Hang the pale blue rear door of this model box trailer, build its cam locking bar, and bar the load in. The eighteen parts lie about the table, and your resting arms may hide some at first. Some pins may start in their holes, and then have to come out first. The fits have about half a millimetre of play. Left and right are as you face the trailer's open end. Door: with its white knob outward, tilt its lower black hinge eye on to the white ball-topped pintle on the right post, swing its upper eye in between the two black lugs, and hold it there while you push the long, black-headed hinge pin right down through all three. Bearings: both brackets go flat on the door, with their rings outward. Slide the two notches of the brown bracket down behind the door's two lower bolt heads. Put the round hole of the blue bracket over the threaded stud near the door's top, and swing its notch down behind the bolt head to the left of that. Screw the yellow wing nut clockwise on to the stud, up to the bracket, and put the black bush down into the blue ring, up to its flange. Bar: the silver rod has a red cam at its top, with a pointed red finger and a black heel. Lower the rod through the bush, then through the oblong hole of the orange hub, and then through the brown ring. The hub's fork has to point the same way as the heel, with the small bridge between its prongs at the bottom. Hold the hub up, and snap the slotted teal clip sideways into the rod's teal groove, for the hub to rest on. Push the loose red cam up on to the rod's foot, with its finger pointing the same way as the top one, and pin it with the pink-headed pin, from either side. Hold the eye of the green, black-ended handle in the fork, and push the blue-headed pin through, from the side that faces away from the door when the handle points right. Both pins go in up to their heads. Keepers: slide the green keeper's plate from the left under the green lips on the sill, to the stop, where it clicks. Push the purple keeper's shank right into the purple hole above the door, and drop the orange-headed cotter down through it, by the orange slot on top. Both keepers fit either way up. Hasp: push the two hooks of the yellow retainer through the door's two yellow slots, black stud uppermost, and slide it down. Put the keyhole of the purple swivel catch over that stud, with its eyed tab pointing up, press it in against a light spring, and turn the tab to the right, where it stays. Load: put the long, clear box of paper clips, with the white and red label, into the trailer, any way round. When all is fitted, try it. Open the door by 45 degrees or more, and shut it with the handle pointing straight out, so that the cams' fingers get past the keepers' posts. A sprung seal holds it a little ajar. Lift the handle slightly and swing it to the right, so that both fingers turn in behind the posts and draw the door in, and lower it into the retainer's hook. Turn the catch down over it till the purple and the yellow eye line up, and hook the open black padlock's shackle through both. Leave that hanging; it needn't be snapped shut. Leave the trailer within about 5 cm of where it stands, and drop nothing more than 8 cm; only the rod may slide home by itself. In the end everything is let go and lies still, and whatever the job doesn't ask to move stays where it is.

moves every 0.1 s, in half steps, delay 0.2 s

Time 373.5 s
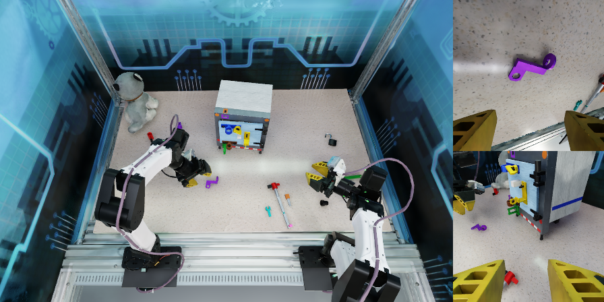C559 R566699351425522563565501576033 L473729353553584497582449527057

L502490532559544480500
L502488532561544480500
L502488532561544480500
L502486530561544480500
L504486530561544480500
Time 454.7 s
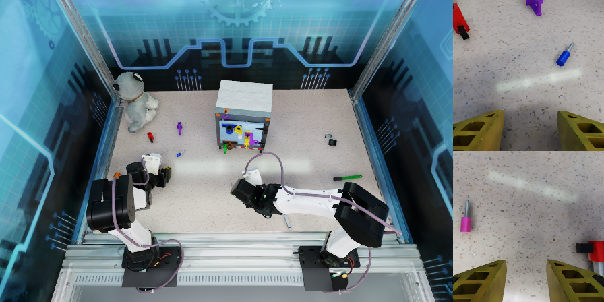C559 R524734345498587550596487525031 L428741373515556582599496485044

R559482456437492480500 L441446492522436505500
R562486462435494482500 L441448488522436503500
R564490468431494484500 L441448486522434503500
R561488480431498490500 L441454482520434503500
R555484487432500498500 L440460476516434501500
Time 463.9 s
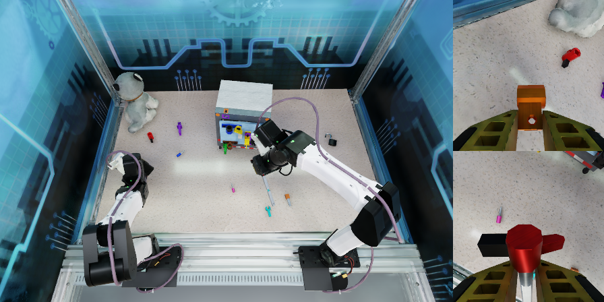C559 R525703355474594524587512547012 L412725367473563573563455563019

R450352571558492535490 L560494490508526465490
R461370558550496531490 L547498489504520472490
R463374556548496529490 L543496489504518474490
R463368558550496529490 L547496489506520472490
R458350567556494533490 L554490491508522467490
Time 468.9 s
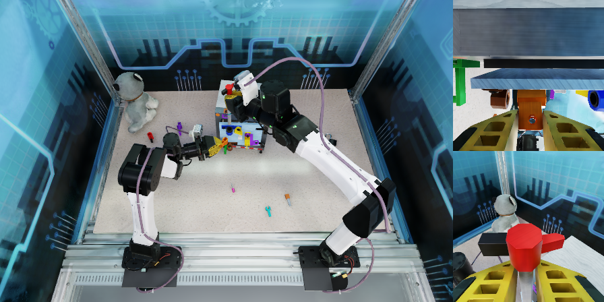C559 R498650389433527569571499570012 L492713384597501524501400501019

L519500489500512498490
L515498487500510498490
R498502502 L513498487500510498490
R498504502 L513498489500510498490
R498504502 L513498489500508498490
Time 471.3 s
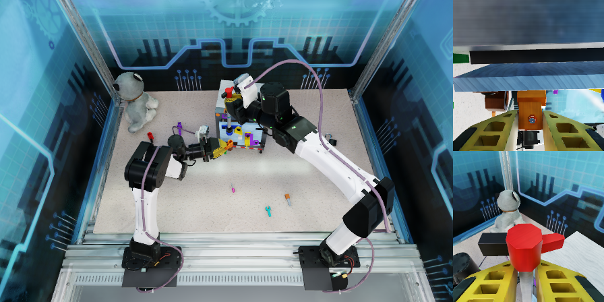C559 R498653389430528566569501572012 L497714382599498517498400498019

R506490492 L498506498
R504490496
R502494498
hold
R500506500
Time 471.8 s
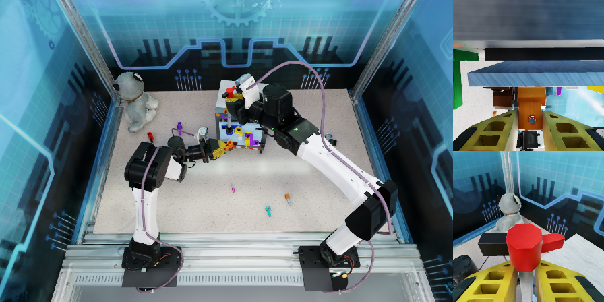C559 R498651387430525566569500573012 L496715381598498520498400500019

R500506500
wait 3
R500508500
R500514502
R500518502498498498490
R502508500
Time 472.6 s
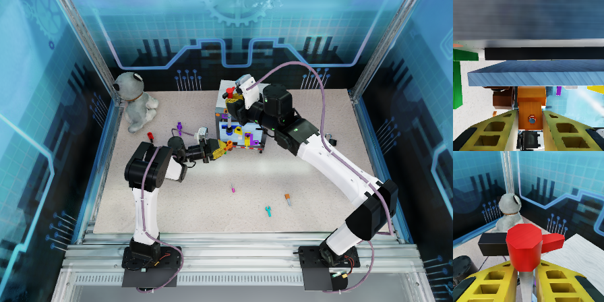C559 R498653387430526566569500573012 L496715381598498520498400500019

hold
hold
hold
hold
R500502500
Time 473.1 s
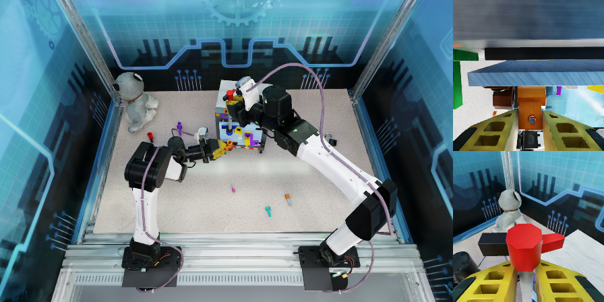C559 R499655388430527566568501573012 L496715381598498520498400500019

R500508500
R500512500
R500514502
R500512502
R500512502
R500506502
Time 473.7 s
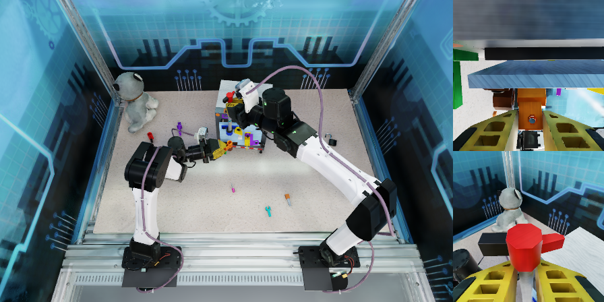C559 R498657387429527565568501573012 L496715381598498520498400500019

hold
hold
hold
R498508500 L498502504
R496518498 L494502508500502500490
R496516498 L494502508
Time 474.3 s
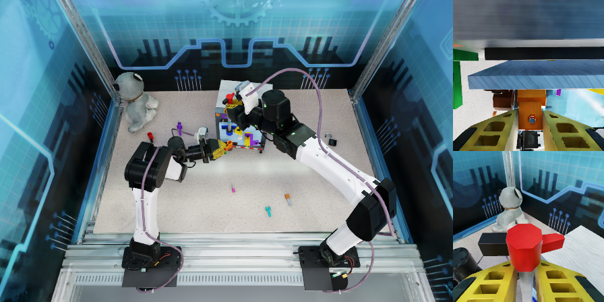C559 R498659387429527565568501574012 L496715381598498520498400500019

R496516500 L495502510
R496512500502504500490 L497502510
R496516500 L497502510
R498518500 L497502510
R498514502 L497502510
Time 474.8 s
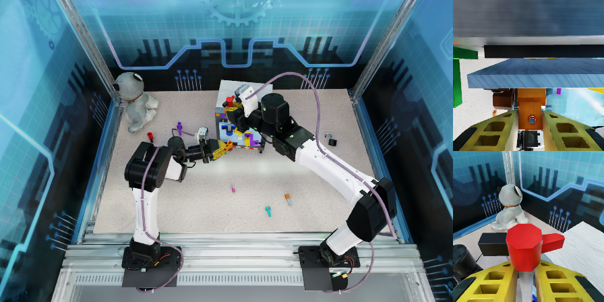C559 R498662387429527565568501574012 L496715381598498519498400500019

R498512502 L499502510
R498506502 L498504508
L498504504
L498504502
hold
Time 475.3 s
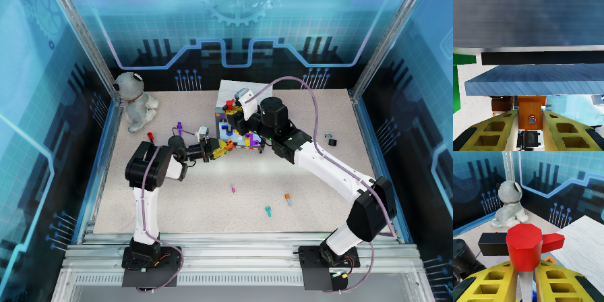C559 R498666387429527565568501574012 L497715382598498518498400500019

hold
hold
hold
hold
hold
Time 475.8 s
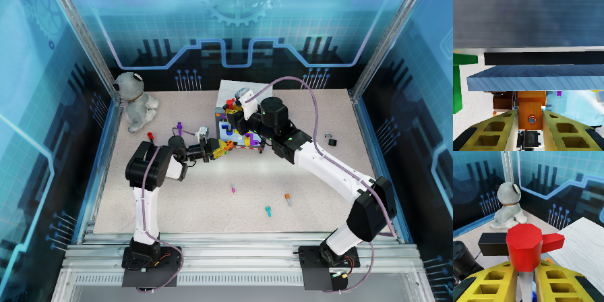C559 R498665388430526566568500573012 L497715382598498518498400500019

hold
R500514500
R500524500
R500530500
R500526500
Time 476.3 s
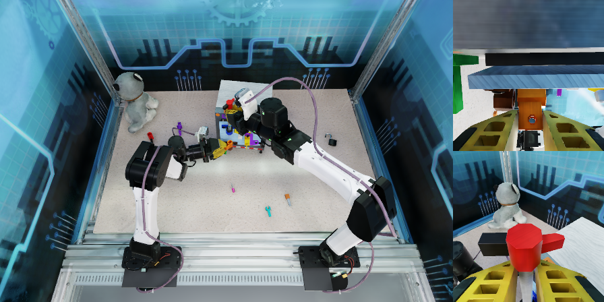C559 R498667388430526567569500572012 L497715382598498519498400500019

R500520502
R500516502
R500518502
R500520502
R500518502
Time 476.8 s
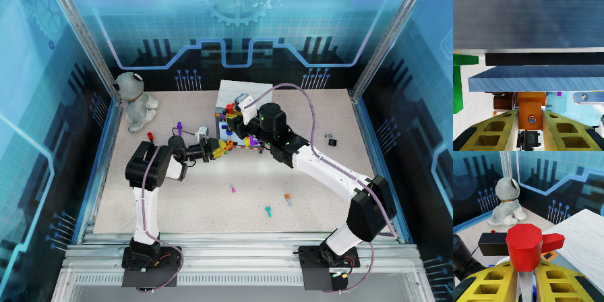C559 R498671388430527567569500572012 L497715382598498519498400500019

R500512502
R500508504
R500506504
R500506502
R500506502
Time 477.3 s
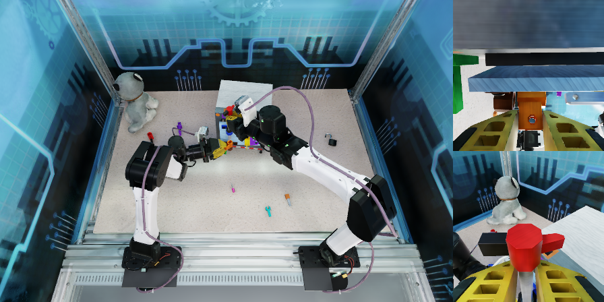C559 R498672387430526567569500572012 L497715382598498519498400500019

R498506502
R498506502
R498506500
R498506500
R498506500
R498504500
R498504502
R498504500
R498504500 L498490498
R498504500 L498482496
R498504502 L498474494
R498504502 L498466494
R498504502 L498464494
R498504502 L498464494
R498504502 L500466494
L500466492
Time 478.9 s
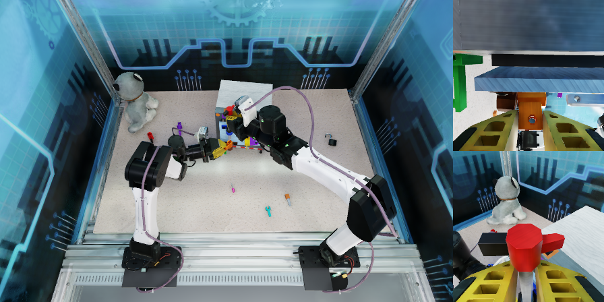C559 R498672387430526567569500572012 L496716382598499519499400502019

L500466492
L500466492506500500490
L500470492
L500484494
hold
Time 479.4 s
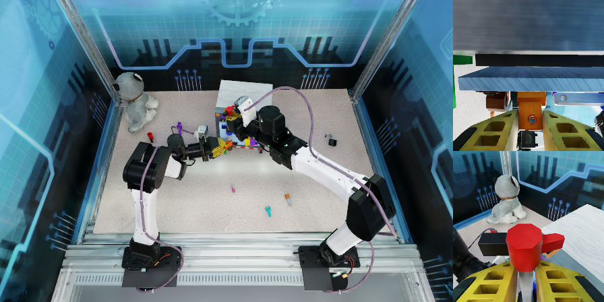C559 R498673388430527566569500572012 L496713382598499519498400501019

L500508498
L500506498
hold
hold
hold
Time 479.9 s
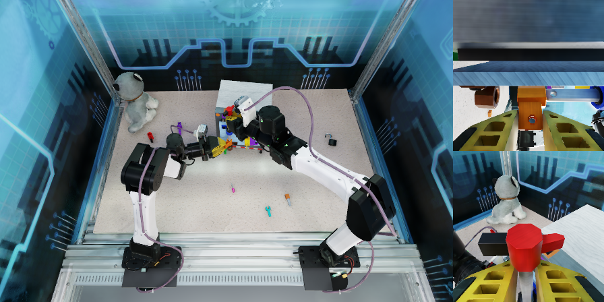C559 R498673388430526567569500572012 L496711381598499519498400501019

hold
L502494500
L502488500
L502482500
L502476500
L504472498
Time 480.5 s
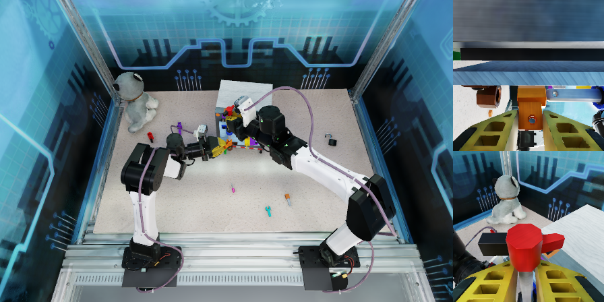C559 R498673388430526567569500572012 L496711381598499519499400501019

L508472498
L508474498
L506476498506502498490
L504482500506500498490
L504484500
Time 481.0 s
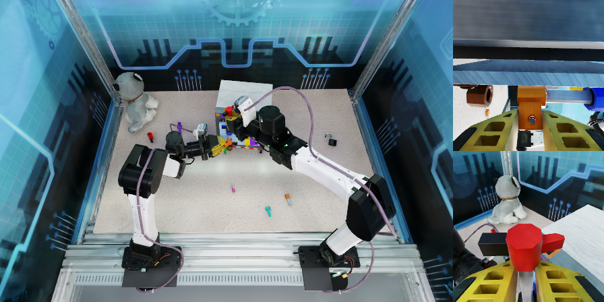C559 R498673388430526566569500573012 L496709381598500519499400503019

L504484498
L504484500
L502484500
L502486500
L502486500
L502488500
L502490500
L502492500
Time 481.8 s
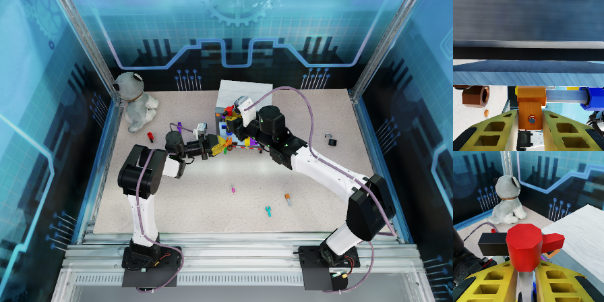C559 R498673388430526566569500573012 L496708381598499519499400502019

L502496500
hold
hold
hold
hold
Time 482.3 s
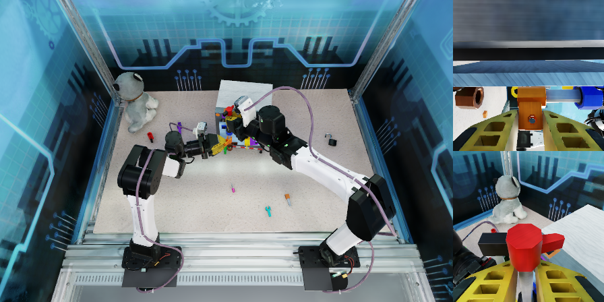C559 R498673388430527566569500573012 L496707381598498520498400500019

R504508502 L502506500
R506516504 L502510500
R504526502 L502516500
R504534500 L502520500
R504534502 L502520500
R504538502 L502526500498498500490
R504538502 L500532500
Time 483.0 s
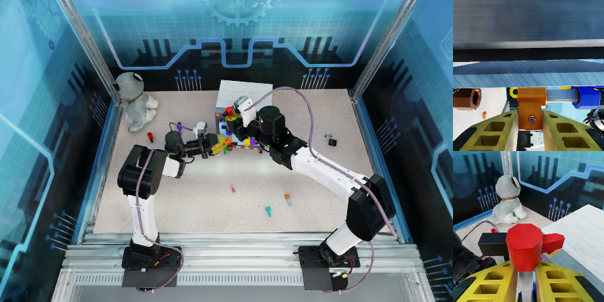C559 R498674387430526566569500573012 L496706381598497520498400498019

R504540502 L502534500
R504546500 L502536498494500500490
R504552500498498500490 L502538496494502502490
R504556498 L502538496494502502490
R502554498 L502536494494502502490
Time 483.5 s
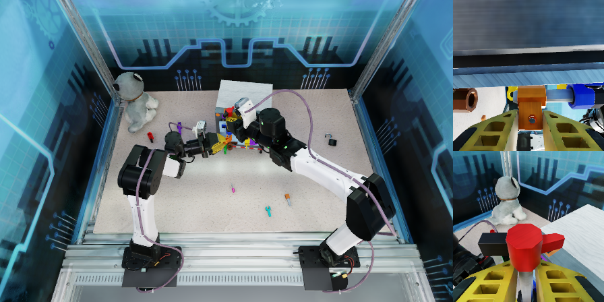C559 R498675388430524567569499573012 L496706382598496522497400497019

R502550498 L502534494494502502490
R502546500496498496490 L502528494494502500490
R504540498 L502522494
R504534498 L502516496
R504524498 L500514496
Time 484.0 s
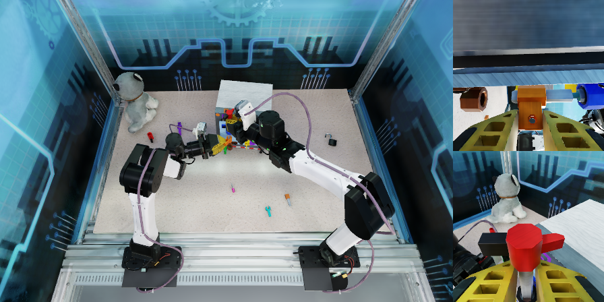C559 R498679388430525566568499573012 L496709382598497522497400497019

R504508500 L498510500
R504496502 L496508502
R502494502 L498506502
R502494502 L498506502
R502494502 L498506502
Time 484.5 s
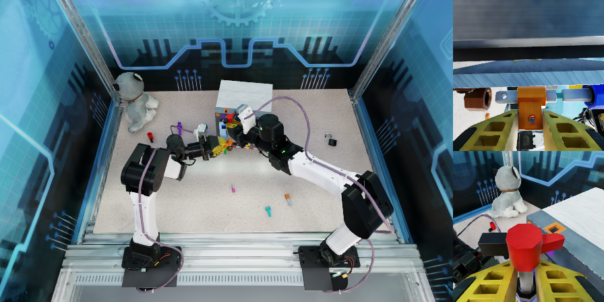C559 R498682387429527565568500574012 L497709381598497521497400498019

R502494502 L498504502
R502494502 L498504502
R502494502 L498502502
R502496502
R502496502
R502496502
R502502502 L498508502
R500508500 L498514500
R498512498 L498516502
R494516496 L496516502498500502490
R494516494498498498490 L496510500
R494520496 L498508500
R492526494 L498508500
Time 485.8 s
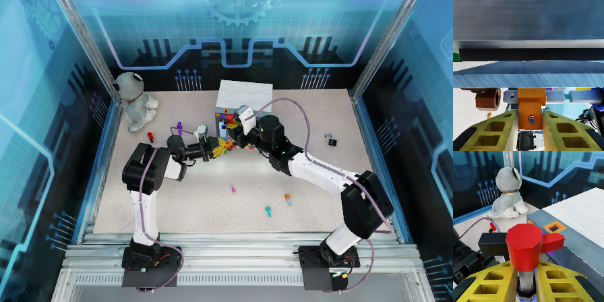C559 R499683387429525565567500574012 L496712382598498521497400500019

R494528496 L498508500
R492526496 L498508498
R492524496 L498506498
R492522496 L500502498
R494518494
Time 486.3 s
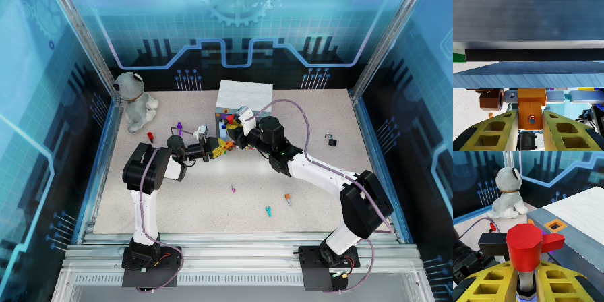C559 R499684387428525565567499574012 L496713382598498521498400500019

R494518494
R494516494
R494516496
R494514496
R496512496 L500496498
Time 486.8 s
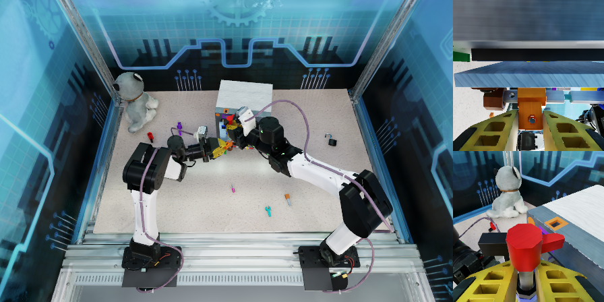C559 R498685387429525565567500574012 L496713382598499521498400501019

R498512496 L500494498
R500510500 L500494498
R500510498 L500494498
R500510498 L500494498
R500510500 L500494498
R500510500 L500494498
R500510500 L500494498
R500510500 L500496498
R500510500 L500494500
R502510500 L500496500
R502510500 L502500500
R500510500 L502506500
R500510500 L502510500
R502508500 L502516500
R502508500 L502514500
R502508500 L502514500
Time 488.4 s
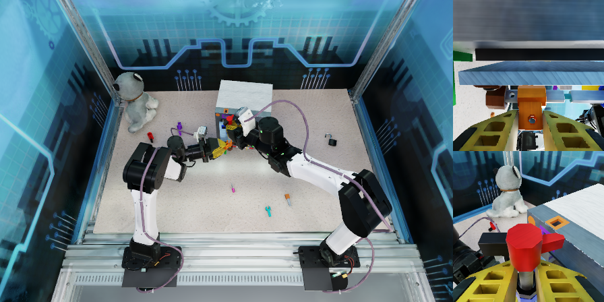C559 R498685387428525565567500574012 L496714382598498521498400500019

R500508498 L502512500
R500508498 L502514500
R502508500 L502514500
R502508500 L502514500
R502508500 L502512500
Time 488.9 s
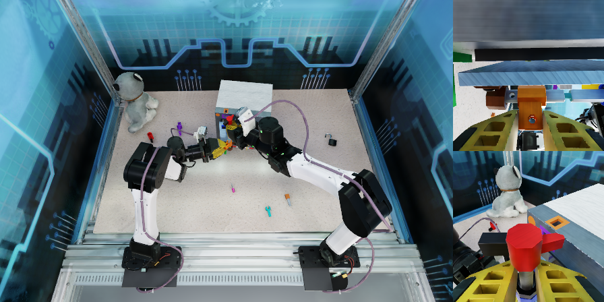C559 R498685387428525565567500574012 L496714382598497521498400499019

R500508498 L502512500
R500508498 L502510500
R500506500 L502510500
R502506500 L502508500
R502506500 L502506500
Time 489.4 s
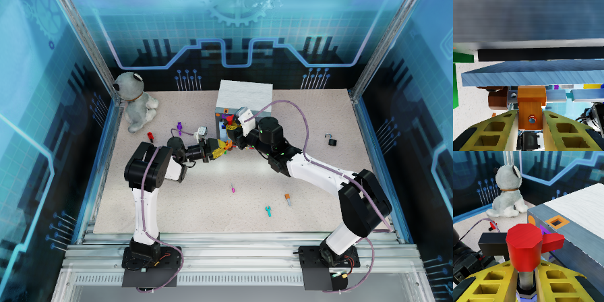C559 R498685387428525565567500574012 L496715381598497521498400498019

R500506500 L500504500
R500506498 L500504500
R500506500 L500504502
R500504500
R502506500
R500504500
R502504500
R500504500
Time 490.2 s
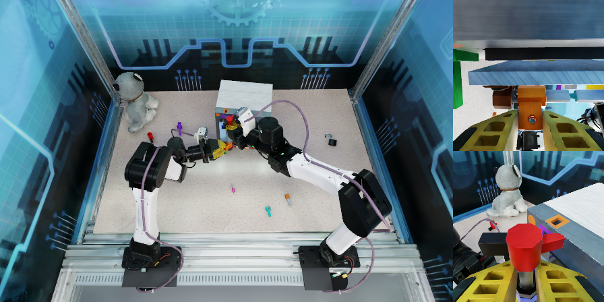C559 R498685387429525565567500574012 L496715381598498521498400500019

R500504500
R500504498 L498504502
R502504500 L498506502
R502490500 L498502504502498498514
R502486498 L498500504504498498506
R500488498 L498500504502498498505
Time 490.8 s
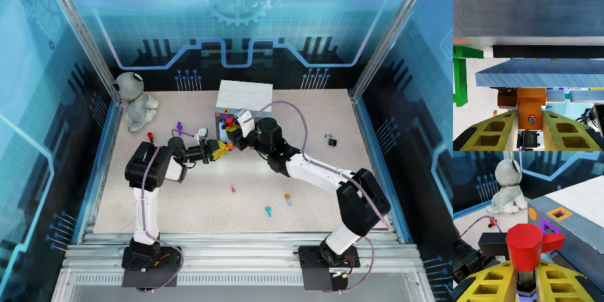C559 R498688387429527565567500574012 L496716381598499520498400501019

R502488498 L498488508506496498500
R502488498 L498492508
R502488498 L496492508
R502488498 L498492508
R502488498 L498492508
R502488498 L498492508
R502488498 L498492506
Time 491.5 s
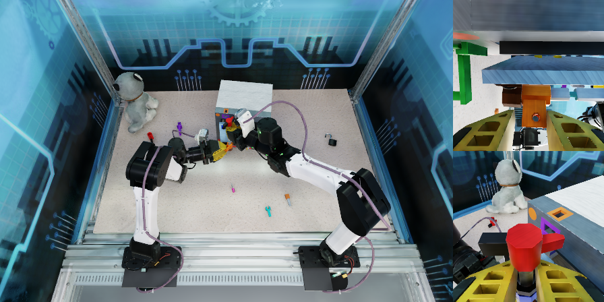C559 R498688387429527565567500574012 L496717380598499518498400502025

R502488498 L498492506
R502488498 L498494506
R502490498 L498494506
R500490500 L498494504
R500490500 L498494504
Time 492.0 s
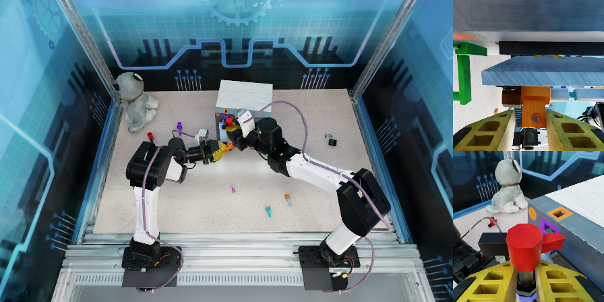C559 R498688387429528565567500574012 L496717381598498518498400501025

R500490500 L498496504
R500490500 L498496504
R500490500 L498496502
R500490500
R500490500
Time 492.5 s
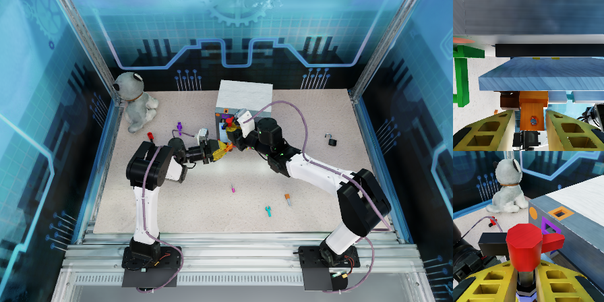C559 R498688387429528564567500574012 L496717381598498519498400500025

R500490500
R500490502
R502496504502500502514
R504500506500502500513
R502500504500500500511
R500498504
R500498504
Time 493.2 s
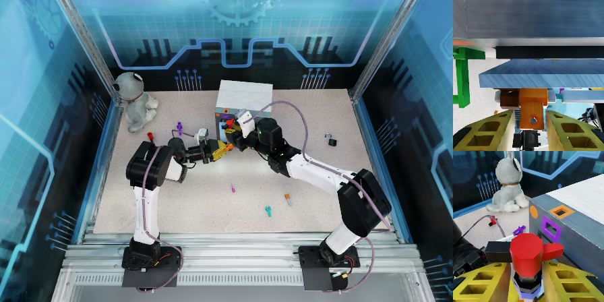C559 R498688387429528564567500574024 L496717381598498519498400500025

R500496504
R500498504
R500498504
R500496504
R500496504
R500496504
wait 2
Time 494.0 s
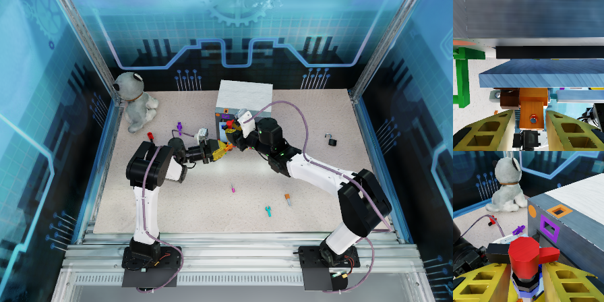C559 R499688387429529565567500574024 L496717381598498519498400500025

hold
R498496502
R498496502
R498496502
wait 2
R502496498
R508494494
R511492489
R515492485
R519490479
R521494477
R524492470
R528494468
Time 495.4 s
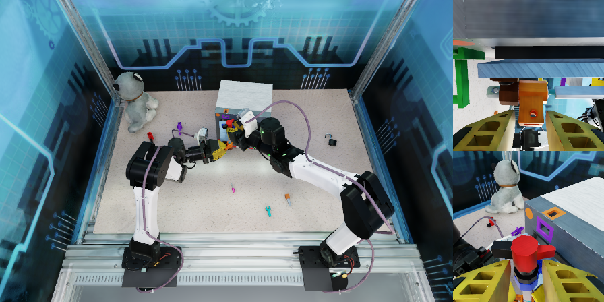C559 R501685386429527566568499573024 L496717381598498519498400500025

R528498466
R524500468
R518508471494496496500
R516514473494496494500
R514516473494496494500
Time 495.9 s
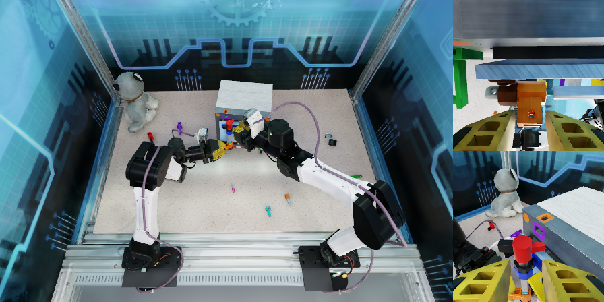C559 R505680383430524567569499573024 L496716381598498519498400500025

R516516473494496496500
R514514473494496496500
R513514477494496496500
R507516482494496496500
R505520484494496496500
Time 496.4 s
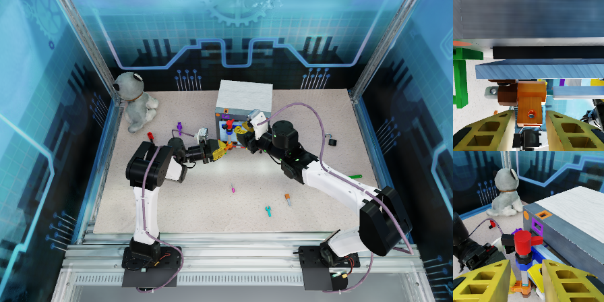C559 R507680381430525567569499572024 L496716381598498519498400500025

R503522484494496496500
R503522484494496496500
R503520486494496496500
R501514488496496496500
R502508492
